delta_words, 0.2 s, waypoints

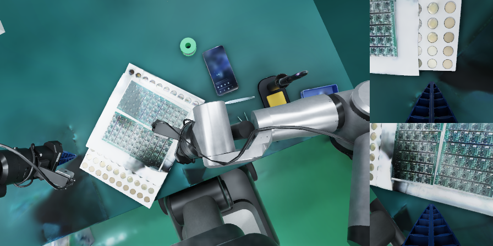R -60 673 -64, -33 93 -15, 28 25 93, 0. L -439 678 -108, 27 96 -1, -43 11 -90, 0. Camera 741, -8 100 1, 100 8 0

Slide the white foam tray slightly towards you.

R right 12 down 5 near 40 tipnear 5 cw 4 tipleft 1 L right 0 tipaway 0
